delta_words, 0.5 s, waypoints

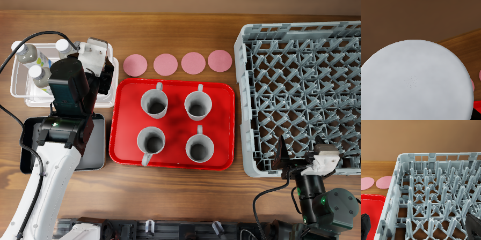R 282 646 102, 1 27 96, 100 1 -1, 88. L -229 604 308, -5 47 88, 93 33 -12, 56. Camera 880, -2 97 23, 100 2 0

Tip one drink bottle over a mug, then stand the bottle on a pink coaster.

R right 1 tipaway 0 close 1 L right 119 down 32 near 38 tipaway 2 cw 25 tipleft 48 close 41
